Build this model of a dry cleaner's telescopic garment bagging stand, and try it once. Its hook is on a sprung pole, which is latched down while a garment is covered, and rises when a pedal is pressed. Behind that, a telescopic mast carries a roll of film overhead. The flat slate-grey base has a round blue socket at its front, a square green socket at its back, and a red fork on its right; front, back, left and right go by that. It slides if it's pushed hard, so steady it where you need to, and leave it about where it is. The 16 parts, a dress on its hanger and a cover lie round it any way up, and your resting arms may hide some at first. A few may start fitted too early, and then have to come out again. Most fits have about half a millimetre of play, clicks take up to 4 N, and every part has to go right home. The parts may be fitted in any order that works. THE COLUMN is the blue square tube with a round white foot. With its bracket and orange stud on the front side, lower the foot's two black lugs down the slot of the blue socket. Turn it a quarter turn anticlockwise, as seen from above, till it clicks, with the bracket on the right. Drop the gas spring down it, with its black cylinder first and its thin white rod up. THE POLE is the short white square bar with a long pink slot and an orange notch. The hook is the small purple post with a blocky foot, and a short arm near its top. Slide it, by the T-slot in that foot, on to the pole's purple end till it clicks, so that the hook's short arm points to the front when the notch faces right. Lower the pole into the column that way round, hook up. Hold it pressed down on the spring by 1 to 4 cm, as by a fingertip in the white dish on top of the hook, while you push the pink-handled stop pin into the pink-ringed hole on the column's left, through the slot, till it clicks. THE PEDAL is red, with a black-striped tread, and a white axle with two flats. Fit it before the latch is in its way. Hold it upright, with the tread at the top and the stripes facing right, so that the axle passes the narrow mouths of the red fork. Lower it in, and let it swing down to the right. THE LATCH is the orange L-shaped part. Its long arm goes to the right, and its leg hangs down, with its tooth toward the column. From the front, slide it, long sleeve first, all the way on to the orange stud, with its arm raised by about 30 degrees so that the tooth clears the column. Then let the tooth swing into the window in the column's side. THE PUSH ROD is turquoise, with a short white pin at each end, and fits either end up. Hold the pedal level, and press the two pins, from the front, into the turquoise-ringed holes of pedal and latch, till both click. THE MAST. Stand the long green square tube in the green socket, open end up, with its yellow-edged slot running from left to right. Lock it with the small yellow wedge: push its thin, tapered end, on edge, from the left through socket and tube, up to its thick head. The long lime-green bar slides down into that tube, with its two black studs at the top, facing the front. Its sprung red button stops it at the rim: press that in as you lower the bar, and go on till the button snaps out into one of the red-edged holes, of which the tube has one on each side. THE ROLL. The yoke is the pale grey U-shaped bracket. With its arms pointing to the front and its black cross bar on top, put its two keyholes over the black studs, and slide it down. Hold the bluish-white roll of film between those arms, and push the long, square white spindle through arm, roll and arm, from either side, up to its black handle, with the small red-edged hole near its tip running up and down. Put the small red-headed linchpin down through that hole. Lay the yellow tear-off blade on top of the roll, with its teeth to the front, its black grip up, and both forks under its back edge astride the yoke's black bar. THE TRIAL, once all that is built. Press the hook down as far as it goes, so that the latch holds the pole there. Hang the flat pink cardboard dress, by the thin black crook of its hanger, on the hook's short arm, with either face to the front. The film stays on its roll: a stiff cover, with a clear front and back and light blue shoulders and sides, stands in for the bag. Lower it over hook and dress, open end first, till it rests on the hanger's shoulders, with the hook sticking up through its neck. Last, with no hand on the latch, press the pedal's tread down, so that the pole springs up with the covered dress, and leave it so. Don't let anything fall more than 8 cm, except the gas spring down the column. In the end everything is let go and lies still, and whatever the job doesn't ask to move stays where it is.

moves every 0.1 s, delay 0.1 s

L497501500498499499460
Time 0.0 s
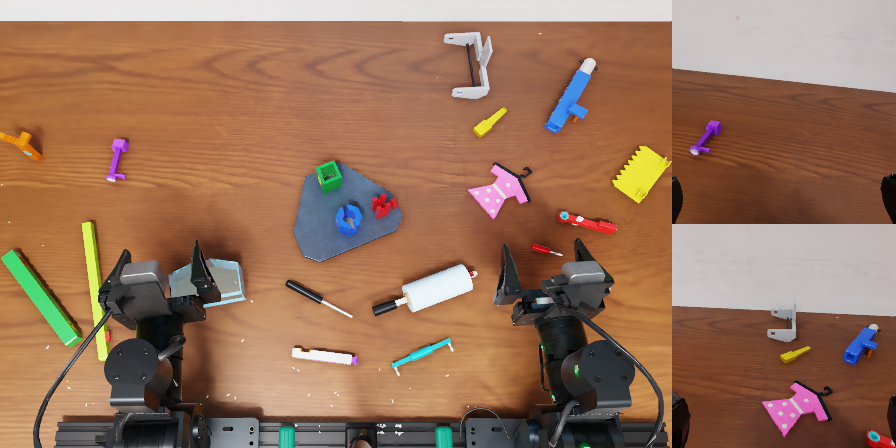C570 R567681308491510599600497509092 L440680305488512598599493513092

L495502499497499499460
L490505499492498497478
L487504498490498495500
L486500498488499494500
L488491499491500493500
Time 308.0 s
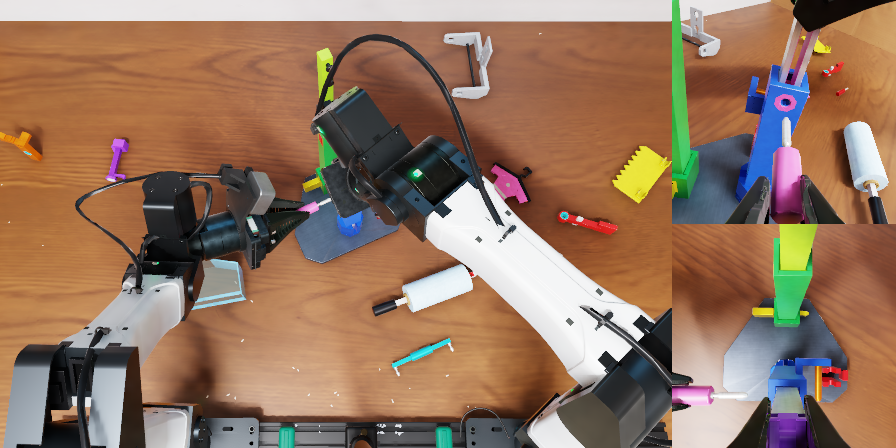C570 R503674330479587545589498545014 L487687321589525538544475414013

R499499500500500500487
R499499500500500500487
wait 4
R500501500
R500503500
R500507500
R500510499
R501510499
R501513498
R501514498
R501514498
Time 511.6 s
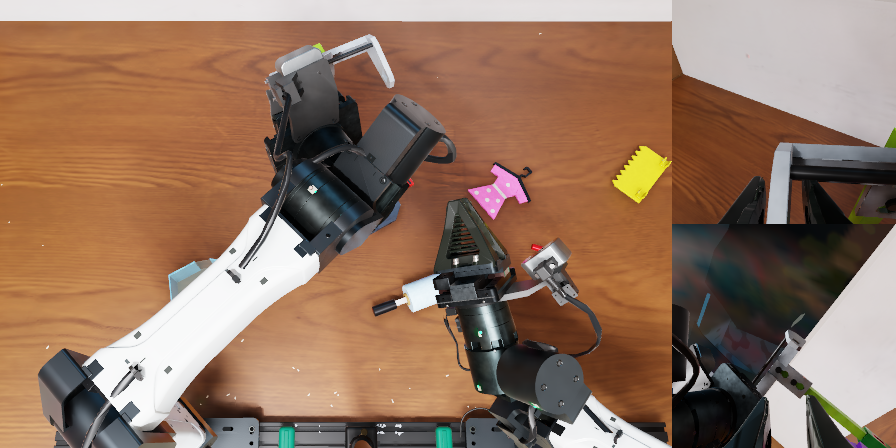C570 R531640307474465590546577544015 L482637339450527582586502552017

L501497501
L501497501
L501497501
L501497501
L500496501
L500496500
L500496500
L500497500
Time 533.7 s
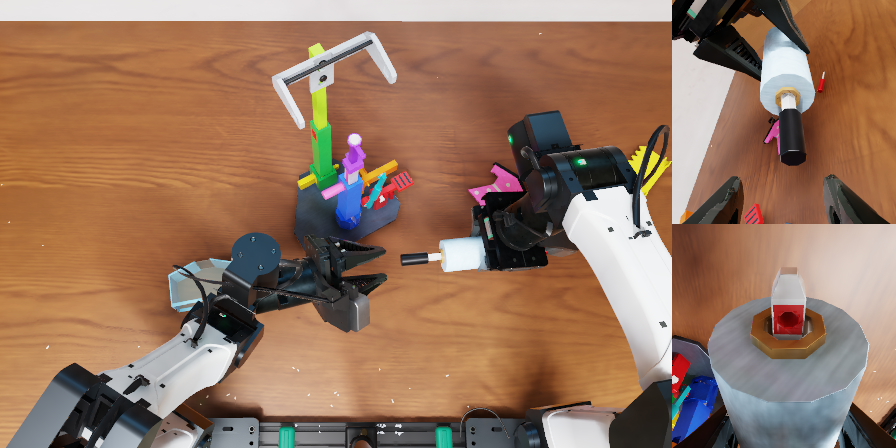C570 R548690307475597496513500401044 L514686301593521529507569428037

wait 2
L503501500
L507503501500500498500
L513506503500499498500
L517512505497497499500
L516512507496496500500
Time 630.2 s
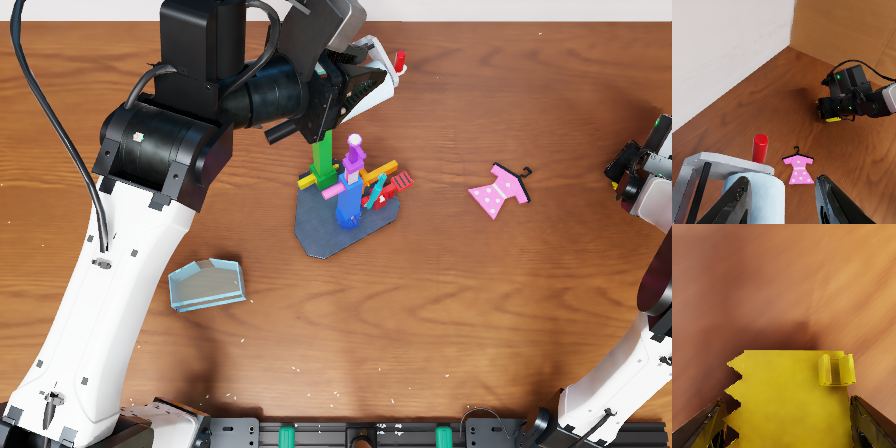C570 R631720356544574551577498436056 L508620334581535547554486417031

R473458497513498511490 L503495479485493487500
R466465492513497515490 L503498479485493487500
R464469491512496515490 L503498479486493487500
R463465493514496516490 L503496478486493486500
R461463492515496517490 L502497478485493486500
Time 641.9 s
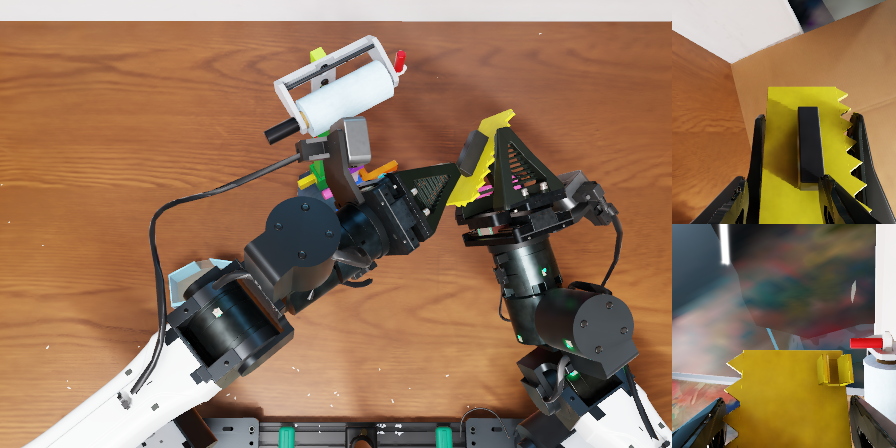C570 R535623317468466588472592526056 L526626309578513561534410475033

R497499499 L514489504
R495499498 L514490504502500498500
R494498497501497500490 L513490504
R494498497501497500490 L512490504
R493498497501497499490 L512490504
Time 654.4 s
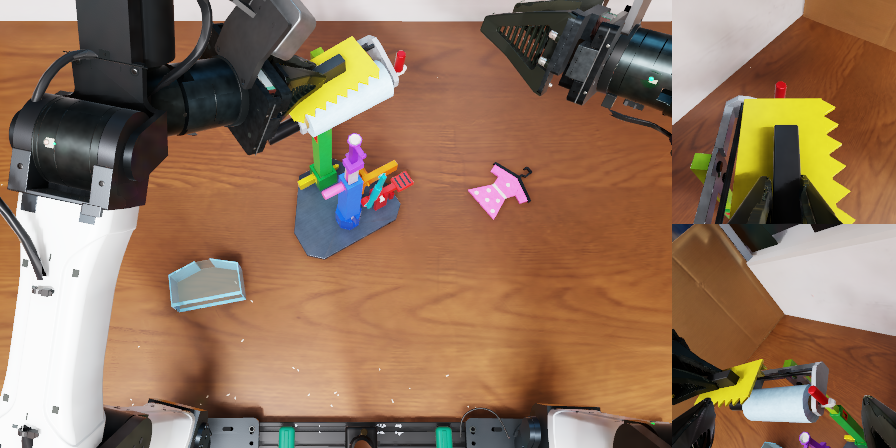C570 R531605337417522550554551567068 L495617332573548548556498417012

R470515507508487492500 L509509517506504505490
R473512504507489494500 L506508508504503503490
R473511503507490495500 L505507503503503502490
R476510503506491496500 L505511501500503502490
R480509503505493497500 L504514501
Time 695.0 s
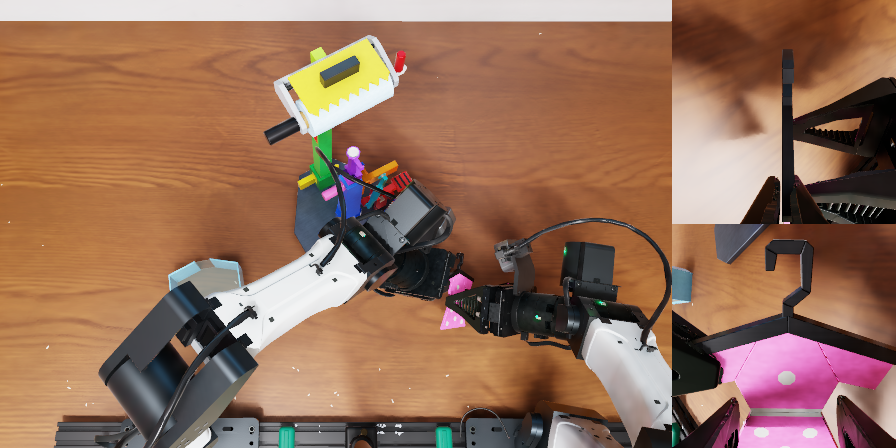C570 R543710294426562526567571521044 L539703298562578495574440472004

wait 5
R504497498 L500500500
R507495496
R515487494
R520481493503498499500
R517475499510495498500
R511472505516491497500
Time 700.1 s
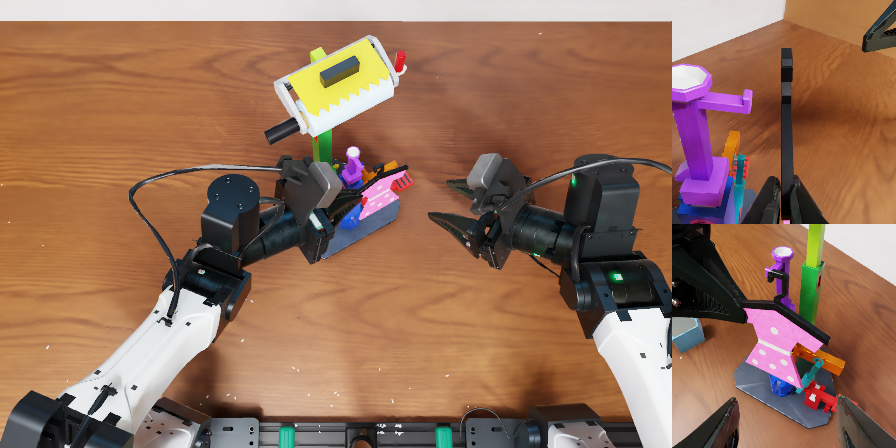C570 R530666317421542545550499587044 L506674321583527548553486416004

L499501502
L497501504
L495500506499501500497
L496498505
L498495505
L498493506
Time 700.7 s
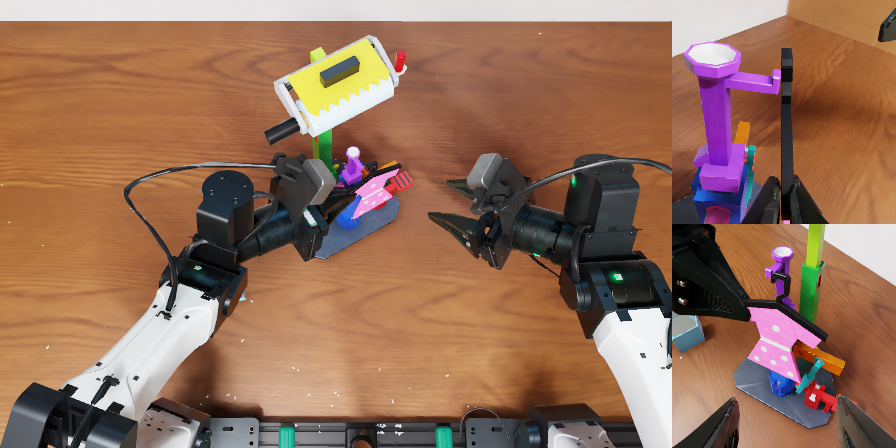C570 R530666317421542545550499587044 L504676322583528548553484417004

L499492506
L499490508
L499488508503502499497
L499489509503501499497
L500489507
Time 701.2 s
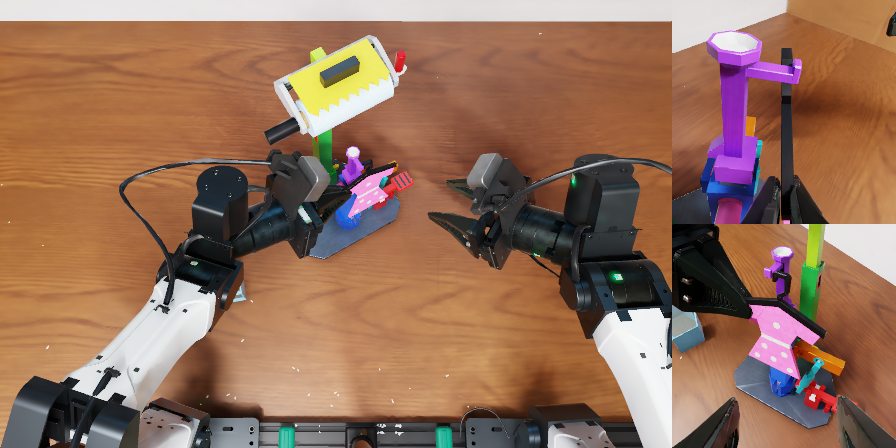C570 R530666317421542545550499587044 L502677324583528547553484417004

L501488506
L502486506503501499497
L502487506503501499497
L502487506
L502488505
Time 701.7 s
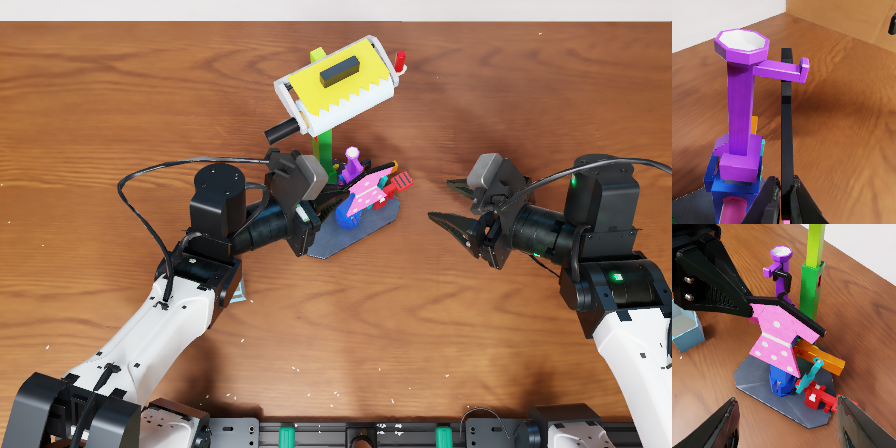C570 R530666317421542545550499587044 L502676324584528547552484416004

L502490504
L501495502
L500498501
hold
hold
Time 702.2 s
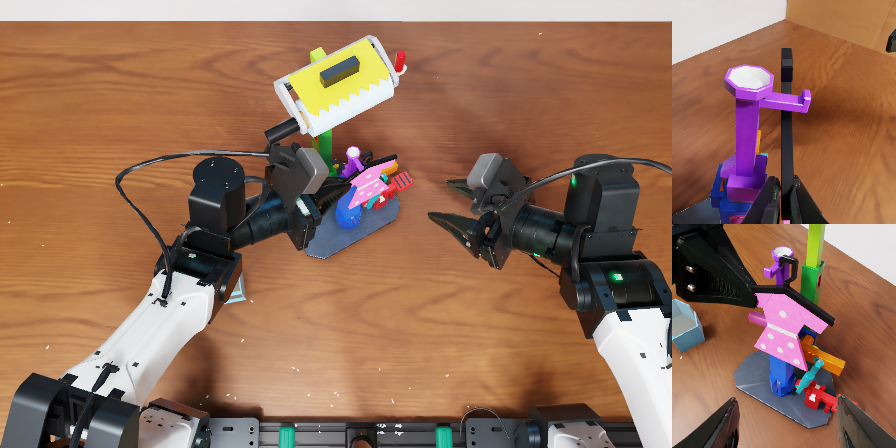C570 R530666317421542545550499587044 L502674325584526547552485416004

L499500500
L498501499
L496501497
L495501496499501500497
L494501494
L494499493501502499497
L495497493502502499497
L495497492
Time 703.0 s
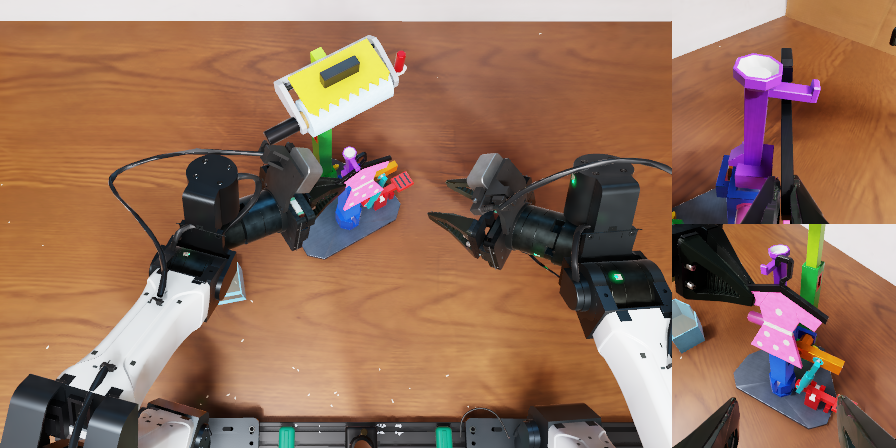C570 R530666317421542545550499587044 L500674325585527546551484416004

L497498493
L498500493
L499502493
L499502494
L499502494
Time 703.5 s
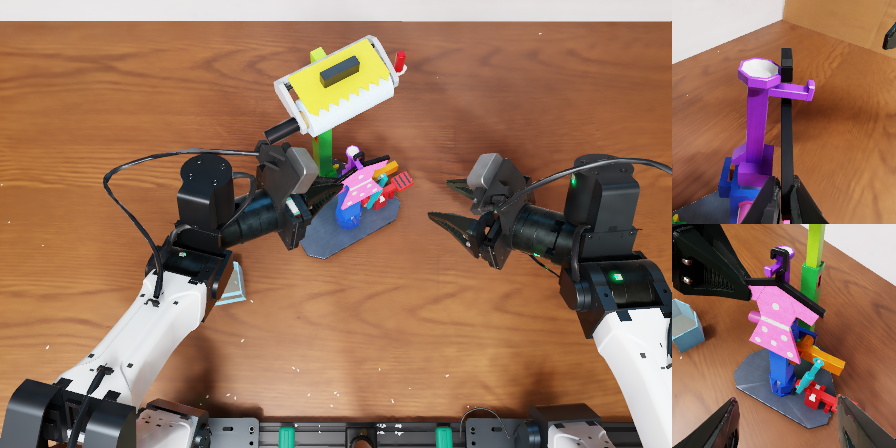C570 R530666317421542545550499587044 L499673325585526546550485415004

L499503494
L499505495
L499505497
L500503498
hold
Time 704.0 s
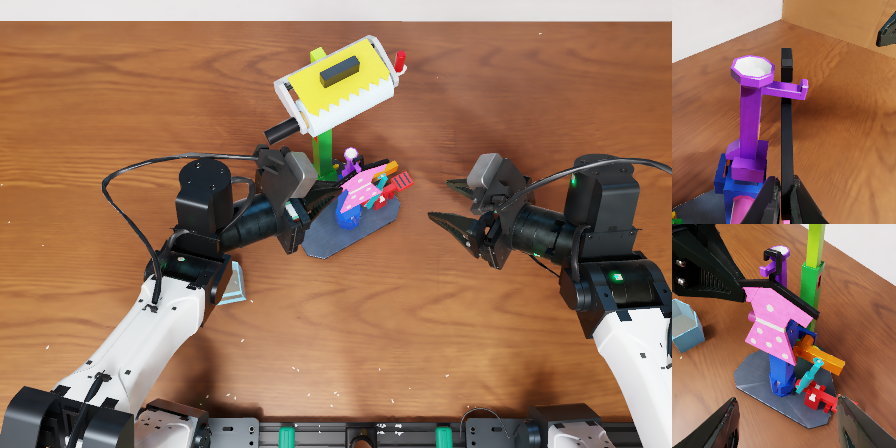C570 R530666317421542545550499587044 L499674324585526546550485415004

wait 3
L500501500
hold
L499502500501502499497
L499502500501503498497
L498502500501504498497
L499505500500503498497
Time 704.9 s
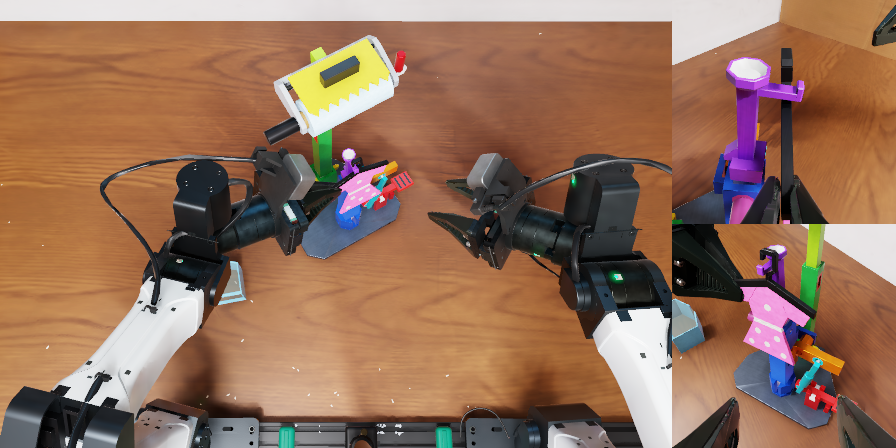C570 R530666317421542545550499587044 L499673323586524545549486414004

L500505501
L501505501
L500505501
L500505502
L500504502
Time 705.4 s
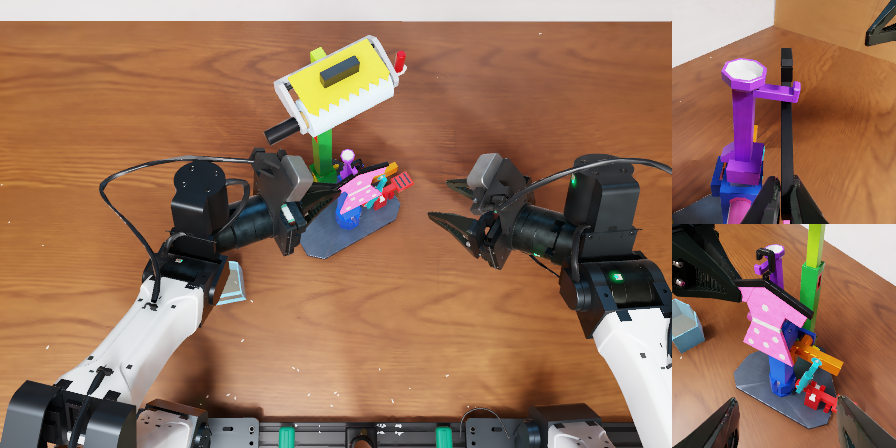C570 R530666317421542545550499587044 L499674323587523543547486413004

L500503501
hold
hold
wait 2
L500502500
L500503500500501500497
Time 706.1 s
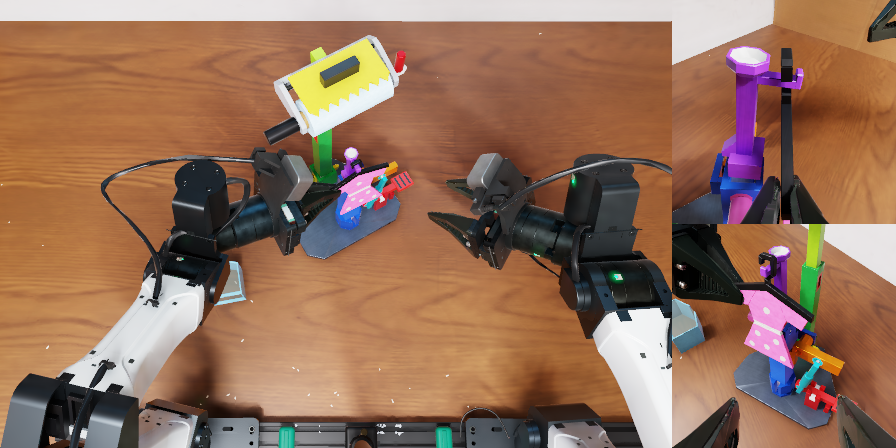C570 R530666317421542545550499587044 L499674323587523543546485413004

L500505500
L500505499500502500497
L501504498
L503504497
L503502497
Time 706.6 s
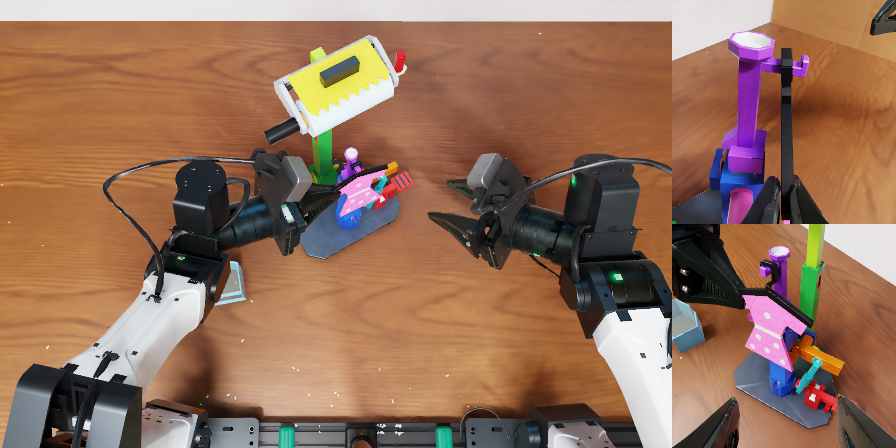C570 R530666317421542545550499587044 L499676323588523542546485412004

L502502497
L502502498
L502502498
L502502498
L502502498
L502502498
L501501499
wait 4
L501501499500501500518
L501501500500501500518
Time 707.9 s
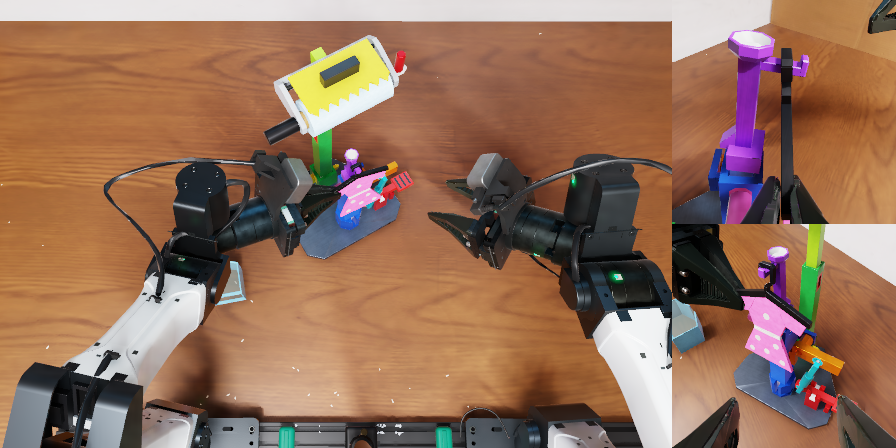C570 R530666317421542545550499587044 L499676323588522542545485412007

L501501500500501500513
hold
L500498500
L500498500
L500498500
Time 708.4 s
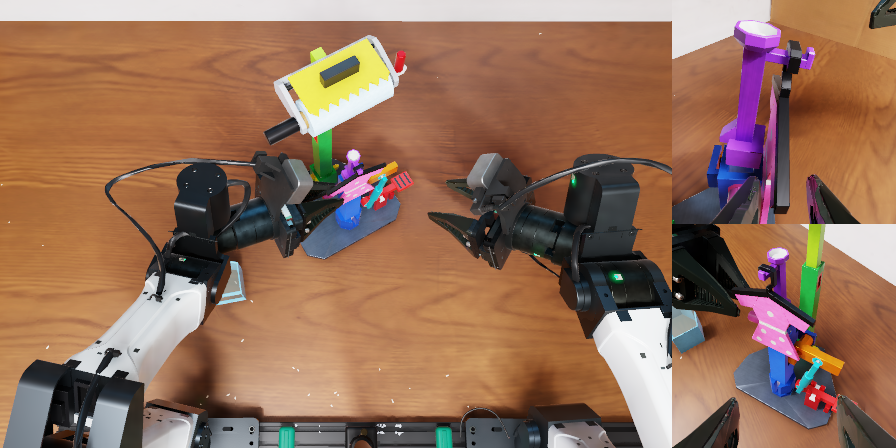C570 R530666317421542545550499587044 L499677323588523541545485412022

L500498500
L500498501
L500498501
L500498501
L500498501
L500498501
L500498501
L500498501
L500498501
L500498501
L500498501
L500498501
L500498501
L500498501
L500498501
L500498501
L500498501
L500498501
L500498501
L500498501
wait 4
R496502499498499499500 L496500499
R492504499495498498500 L493500498499499500500
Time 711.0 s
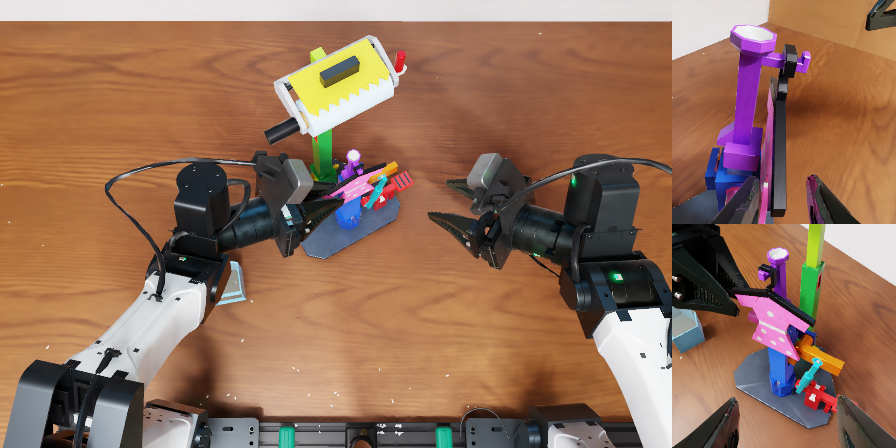C570 R530666317421542545549499587044 L499677323589523541544485412022

R482509498489495496500 L484496492
R475508500487494495500 L474491488
R471508499487493493500 L469481484505501501500
R470510498486493491500 L469478481506502502500
R479506500490496493500 L479479485508503502500
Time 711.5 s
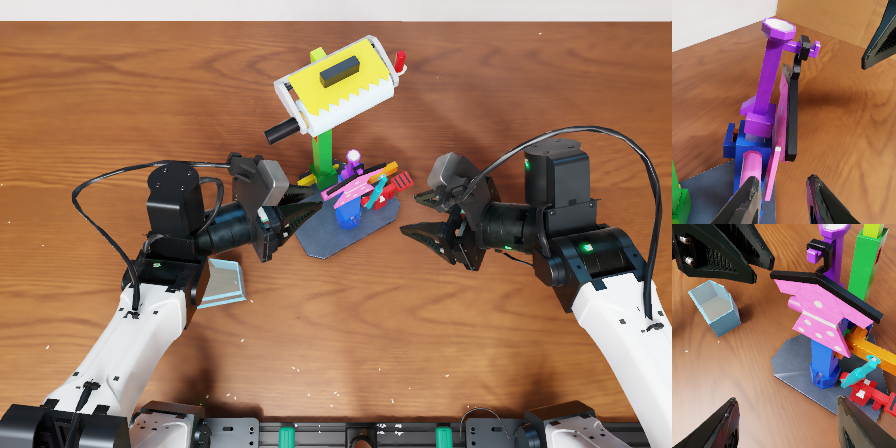C570 R520672313420554526539514591044 L490675320587526543548481414022

R481506500492497492540 L482469491512504503500
R481508496490496491540 L482465493512504505500
R480508496491496492526 L481464495513503505500
R481509496491497492508 L481460498516503506500
R482509494491497491500 L480461499515503506500
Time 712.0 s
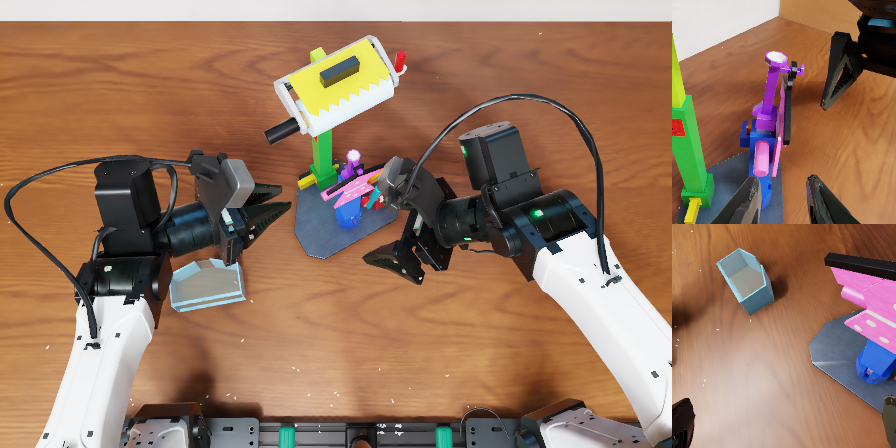C570 R510677309425565508531525592089 L481664317585528544548487413022

R481509493491496490500 L479460502516503507500
R482509493492496490500 L479459506517503508500
R484509493493496490500 L479461510517503509500
R484509493493497491500 L478464514516503509500
R490505497496499493500 L484477511513503506500
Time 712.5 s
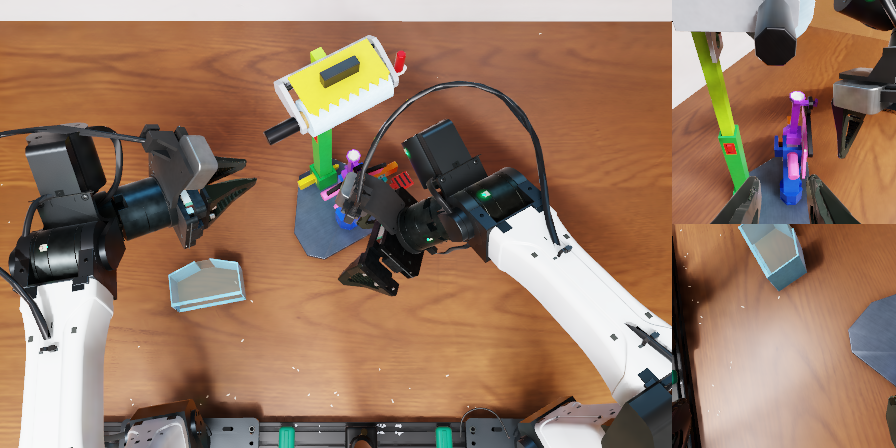C570 R502682303434574491526534590091 L472647318582531547549502413022

R491505497496499493500 L485479515513503506500
R491505495496498492500 L484478518511503506500
R487508493495497492500 L481472524512502508500
R491506496496499494500 L486481518510502506500
R491506496496499493500 L487484521510501506500
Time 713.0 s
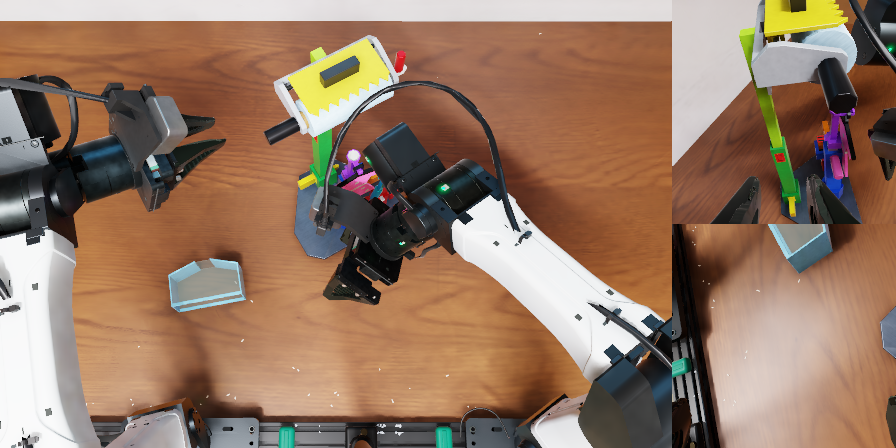C570 R498686298442579481523539589091 L465636325580532551547519414022

R490507494496498491500 L486484526509501506500
R488508492496497491500 L484484529508500506500
R486513490495497489500 L486489527506499506500
R485515490495497487500 L488494523505499505500
R482520490495497486500 L491499516503499503500
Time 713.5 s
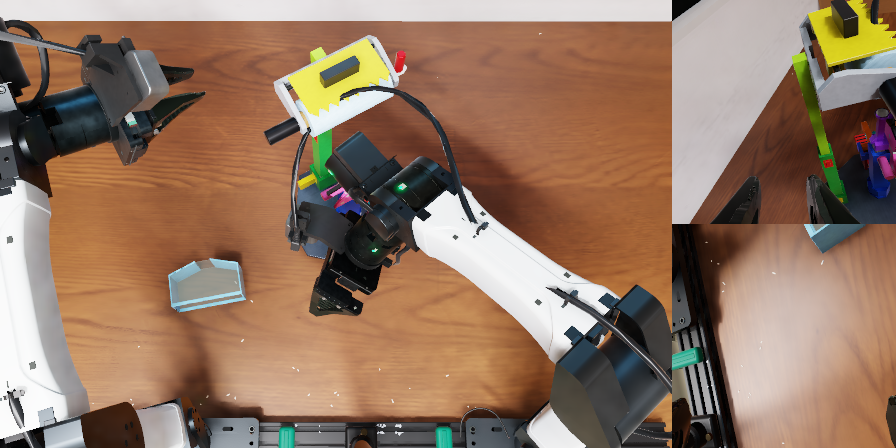C570 R492691292454584470522543587091 L460627336578532554544534417022

R483523492496498486500 L494504509
R484526495497499487500 L495505505
R484527496498500486500 L495505504
R482525499500500486500 L495505504
R480524502502500486500 L496505504
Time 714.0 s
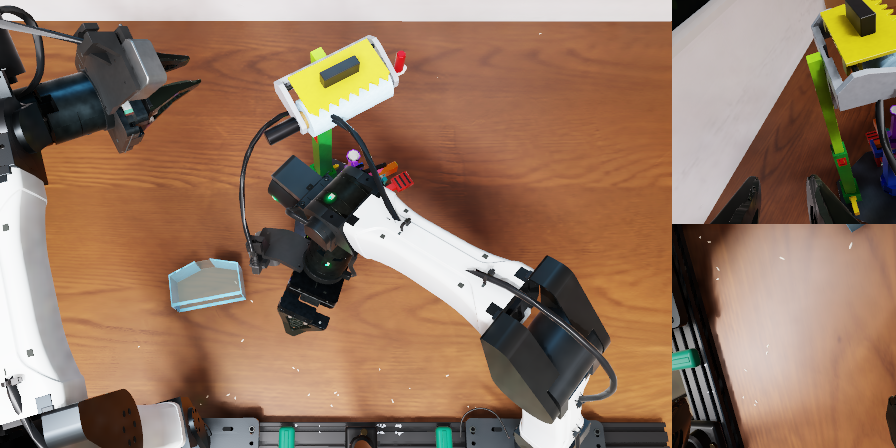C570 R485700288469588463523545586091 L460627337577532555544535417022

R477518508505499487500 L497504503
R476513512507499486500 L498503502
R475506517510496489500 L499502501
R474501519512494492500
R476498520513492496500
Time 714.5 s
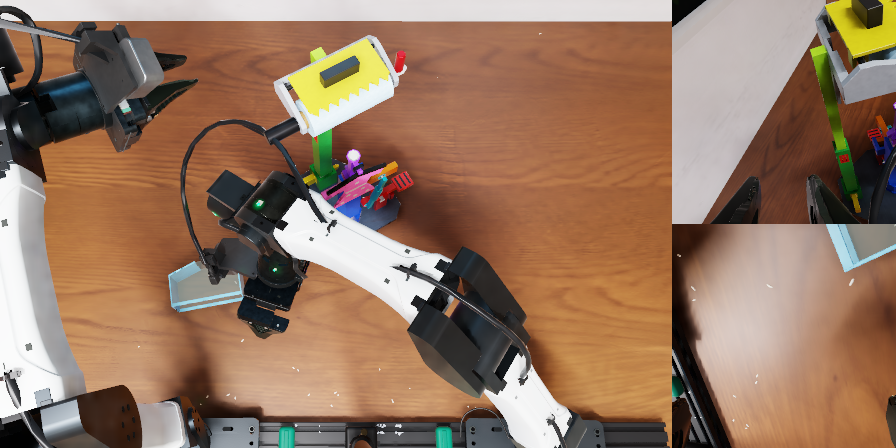C570 R474706289485593466524537590091 L459628338577533555544535417022

R477498520514490500500
R480499519514488502500
R482499517513486503500
R482499516512485504500
R482500516512485505500
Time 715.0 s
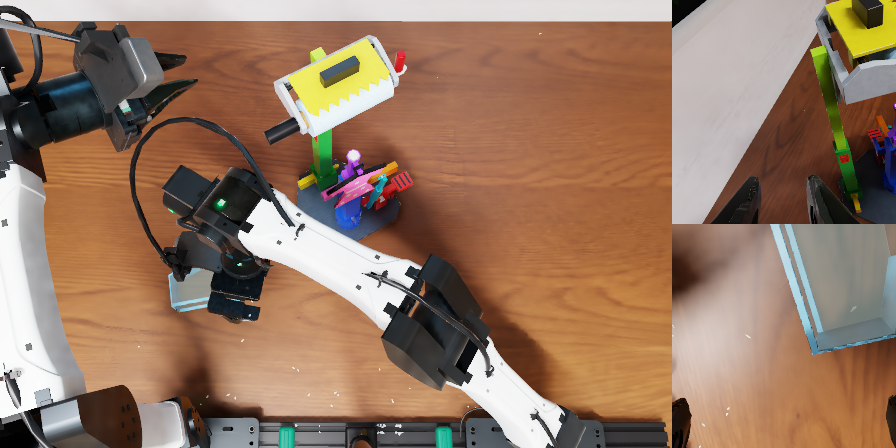C570 R462704295484597480508522597091 L459628338577533555544535417022

R482500515512485505500
R483500514512486504500
R485500512511488504500
R487500511509490503500
R489500510508491502500
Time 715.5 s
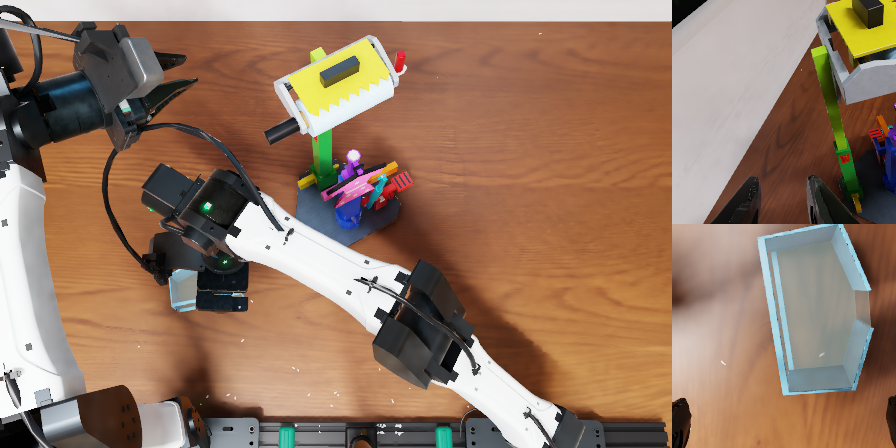C570 R455703298479597487493512599091 L459628338577533555544535417022

R491501509507492502500
R494503507507493501500
R494503507506494501500
R494502507506495500500
R493502507506495501500
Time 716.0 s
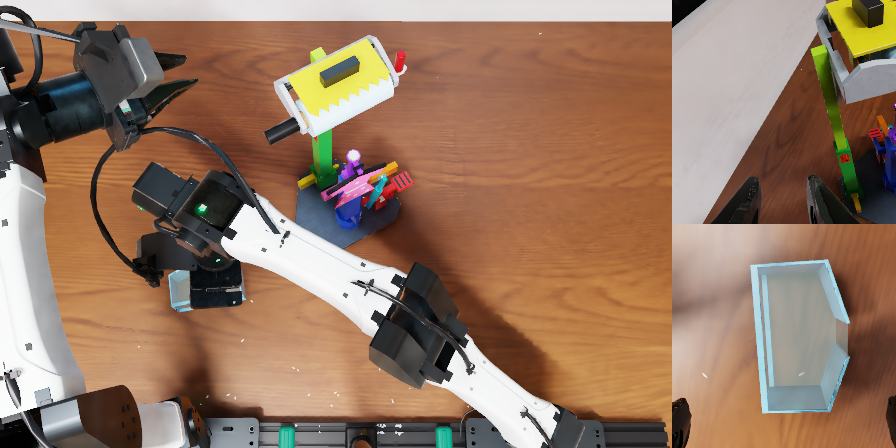C570 R451702300475596491484505599091 L459628338577533555544535417022

R495502506505496500500
R497503505504497499500
R499503505503498499500
R501504504502499498500
R502504503
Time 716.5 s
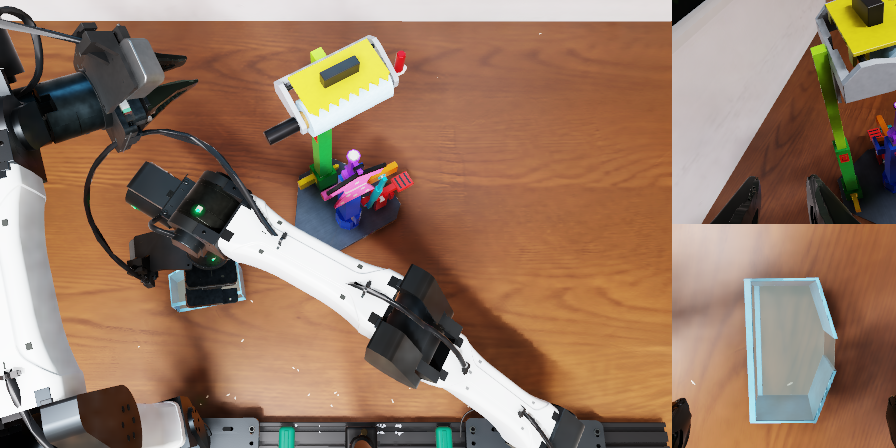C570 R449701301473596493480501598091 L459628338577533555544535417022

R502504503
R502503503
R501502502
hold
hold
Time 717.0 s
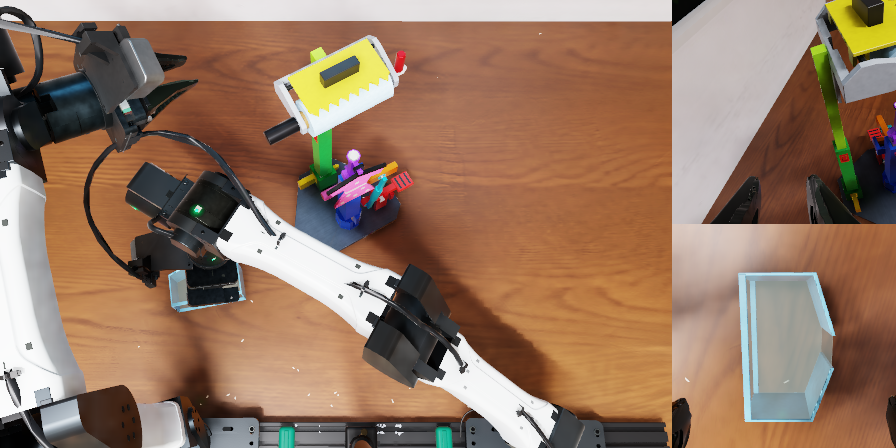C570 R450703302475597495479500598091 L459628338577533555544535417022

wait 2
R499503500
R498506500
R496513499
R495520499
R497526497
R499527496498500497500
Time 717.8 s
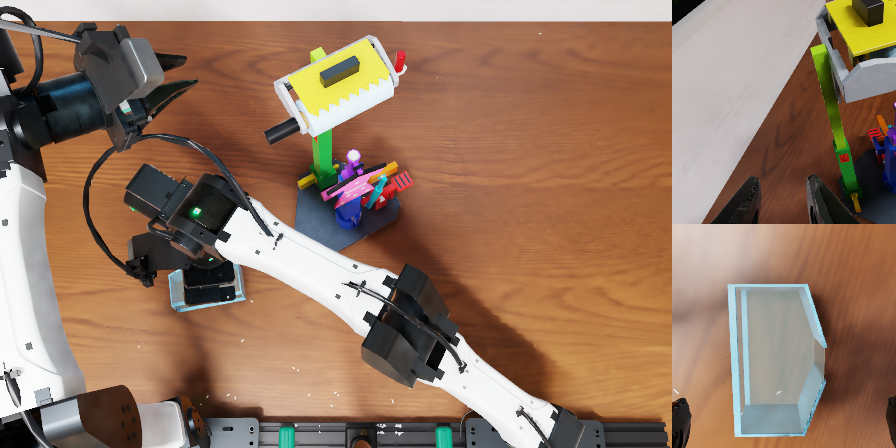C570 R448705303473596496479498598091 L459628338577533555544535417022

R500521496
R500518497
R500516497
R500517497
R502515497
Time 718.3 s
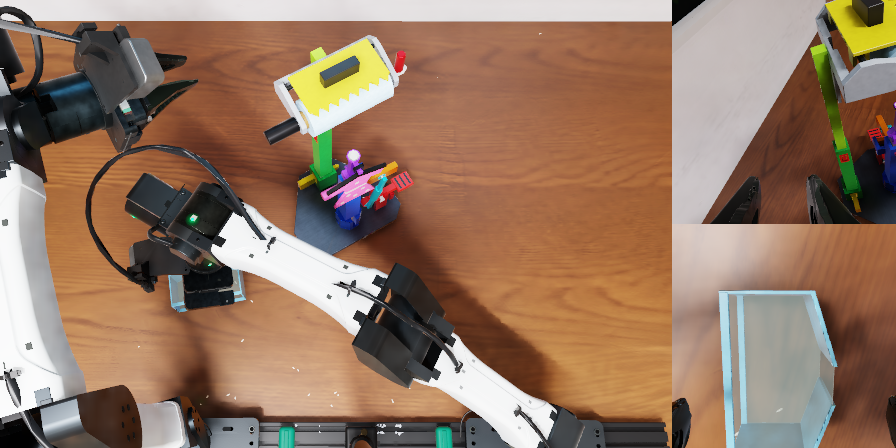C570 R446710302474596496479499598091 L459628338577533555544535417022

R502515497
R501516497
R501516497
R502516496
R502514496
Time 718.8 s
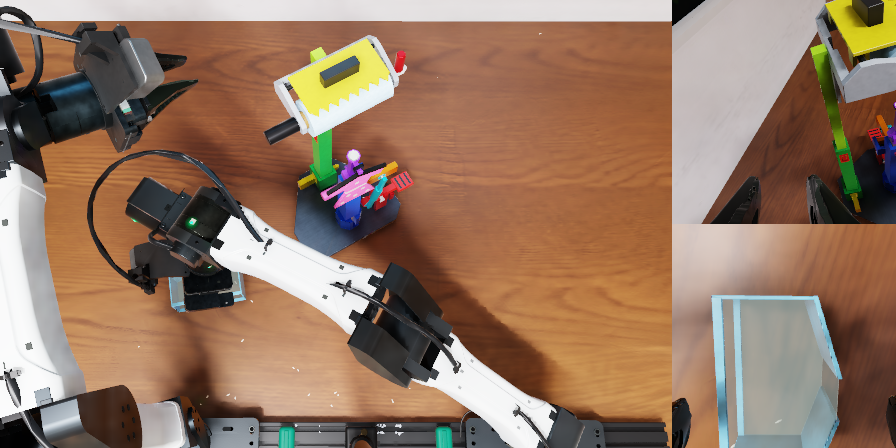C570 R446713302474596495478499598091 L459628338577533555544535417022

R502512497
R503510497
R503509497
R503509498
R502508498
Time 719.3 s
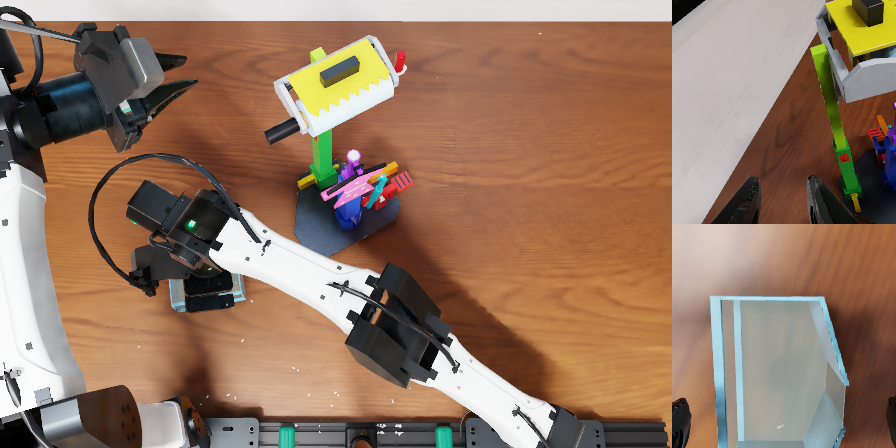C570 R446714302475597495478499598091 L459628338577533555544535417022

R502506498
R501503498
R501502499
hold
R500500500500500501460
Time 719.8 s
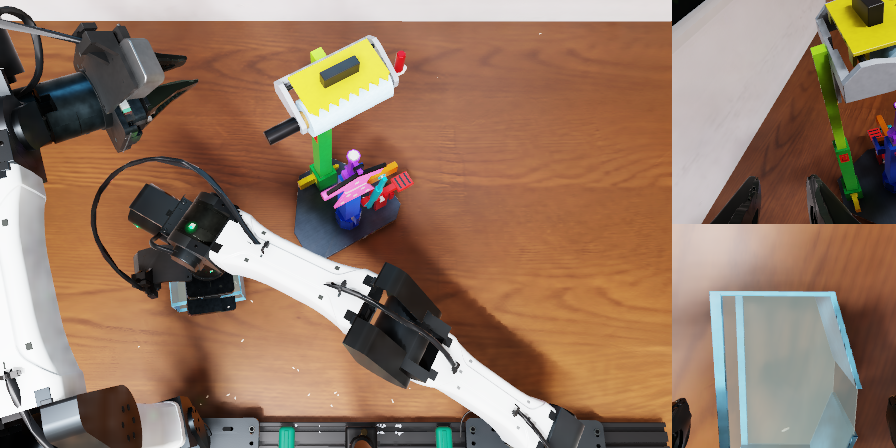C570 R446716301476597494479500598091 L459628338577533555544535417022

R500500500500500501460
R501498500500500500460
R501496500500500500460
R501496500500500500460
R500496500500500501460
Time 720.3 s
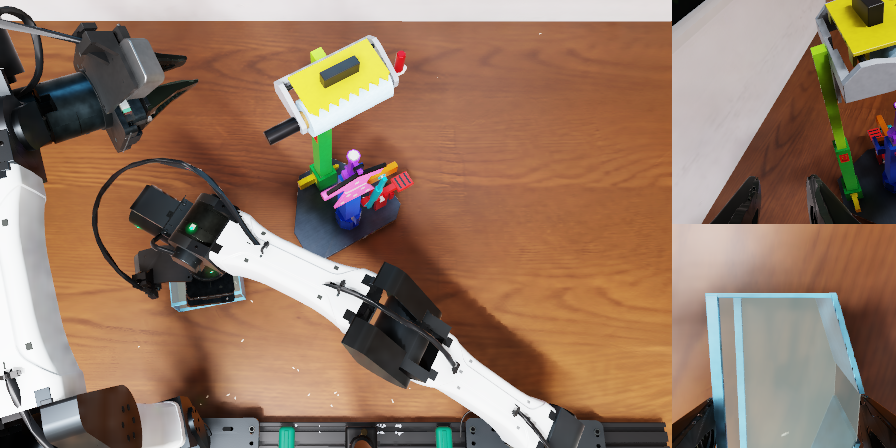C570 R446717301476597495479500598064 L459628338577533555544535417022

R500496500
R501497500
R501496500
R501497500
R500497500
R500497500
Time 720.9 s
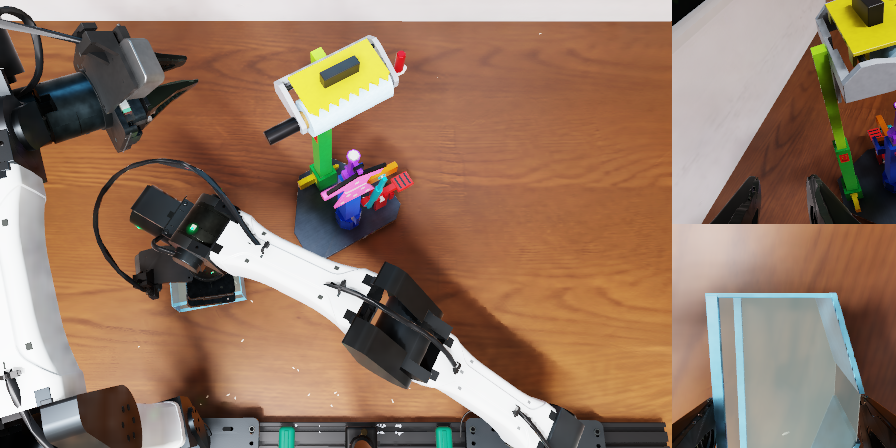C570 R446717301475597495479500598064 L459628338577533555544535417022

R500497500
R499497500
R499497501
R499497501
R499497501
R499497500
R498497500
R498497500
R499497500
R499497500
R499497500
R499497500
R499498501
R499497501
R499497501
R499498500
R498498500
R499498501
R499498501
R499496500
R500494500
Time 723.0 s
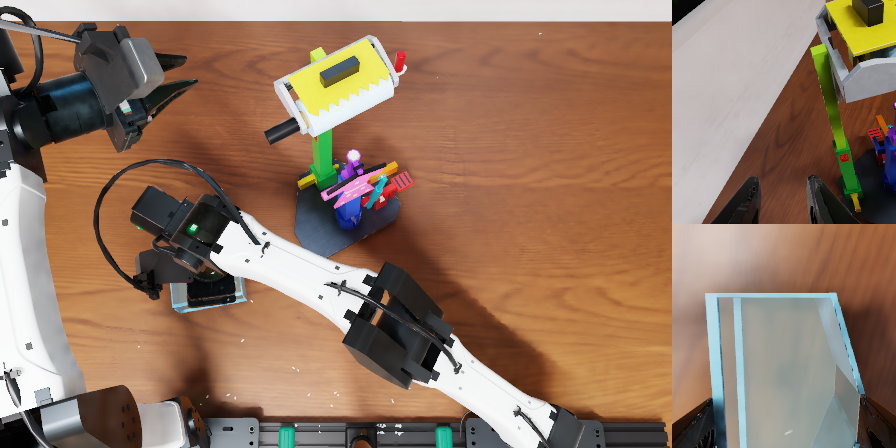C570 R447717301476597494479501598064 L459628338577533555544535417022

R499485503500500502490
R497476505501501503490
R488474510502501510490
R482479513502501515490
R483488515501501517490
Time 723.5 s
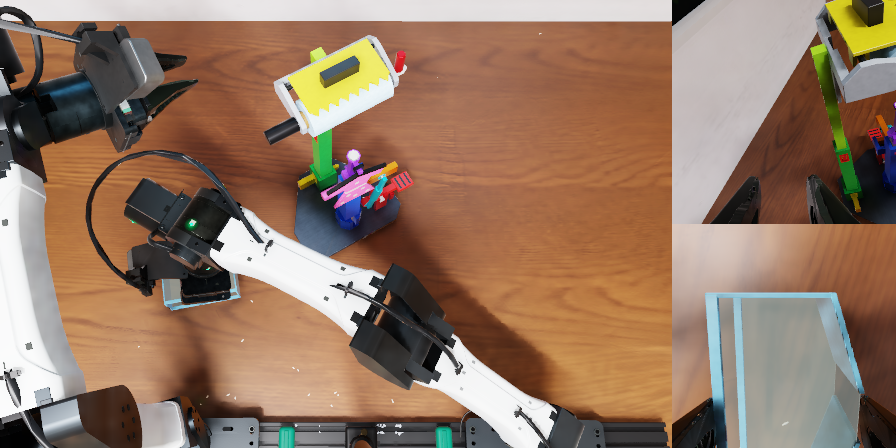C570 R443710302469595495478498598064 L459628338577533555544535417022

R489497516499502517490
R495502515498502516490
R499503512498501515490
R502500508498501514490
R502497506498500515490
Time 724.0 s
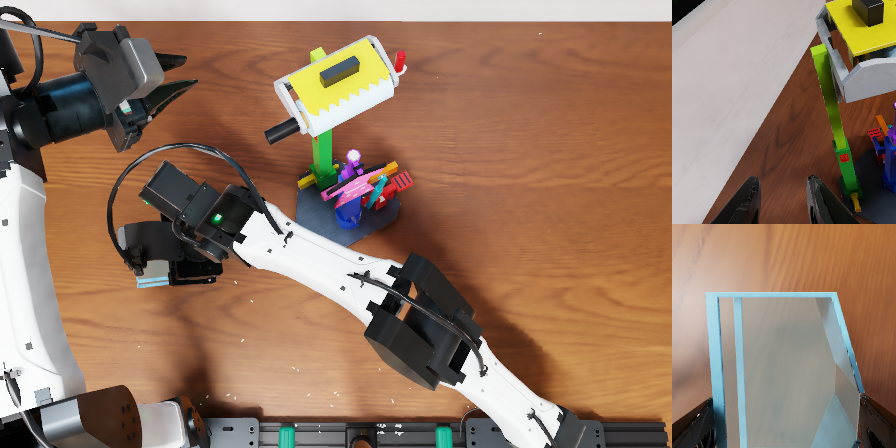C570 R435706308441581499481488597064 L459628338577533555544535417022

R505495505499500515490
R507495504499499515490
R511496502499499514490
R513496501499499514490
R516495499500498514490 L501503497498498499500
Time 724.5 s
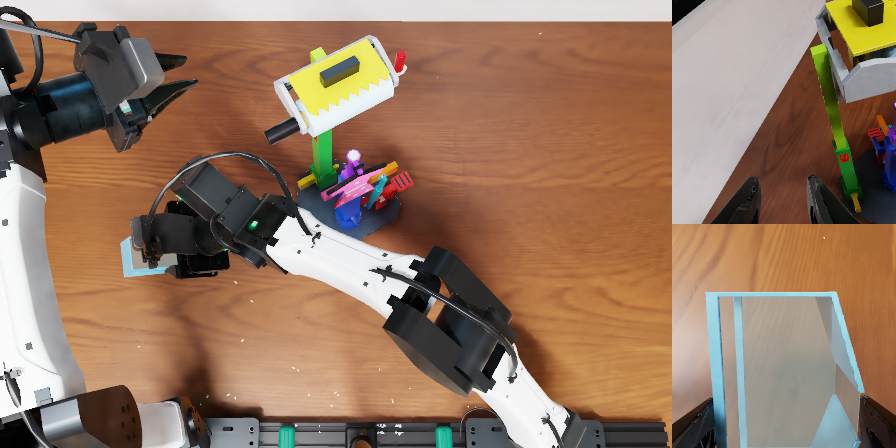C570 R434701310424565500482480596064 L459628338577533555544535417022

R519494497500498514490 L502505494496497499500
R522493494501497514490 L502511486490492498500
R524493492501497514490 L501514480486489498500
R526493490501496513490 L501518475482485497540
R529494488501496513490 L501521473479484497540
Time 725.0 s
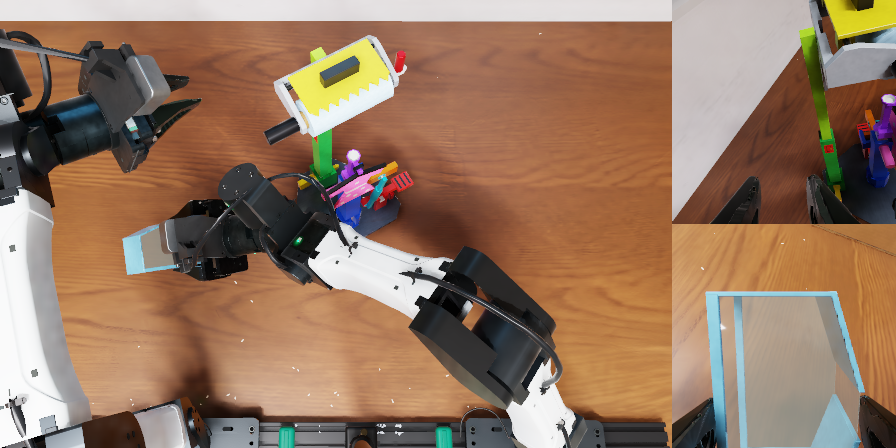C570 R440693309410544500484469594064 L459633333573537557551527418032

R531495486502496512490 L501525473477482497525
R533496484502496511490 L500527473476482496507
R535498483501496509490 L500528473476481496500
R536500484501497508490 L499528473476481496500
R540505485500498507490 L499528473476481497500
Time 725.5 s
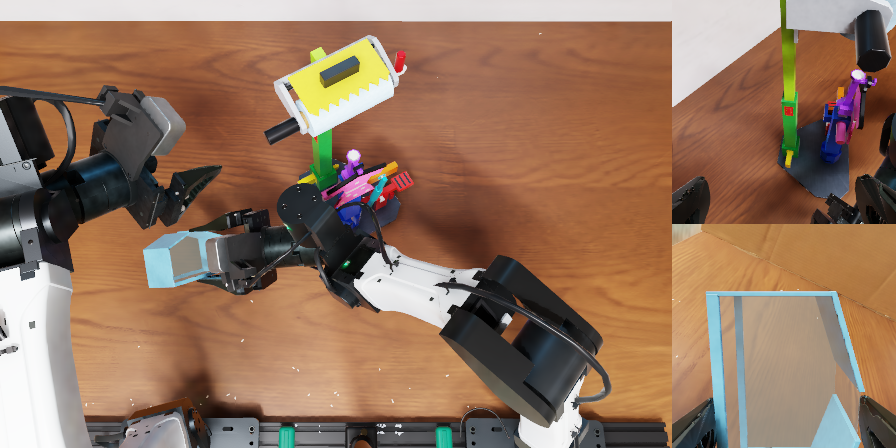C570 R451686303403524496486458590064 L460642321563550560567504426067

R544510486499499505490 L499527474477481497500
R534514490497500501490 L498520483483486498500
R534517494495501499490 L498518485484486498500
R538518495494503500490 L498520483484487498500
R541519497494504500490 L499520481484487498500
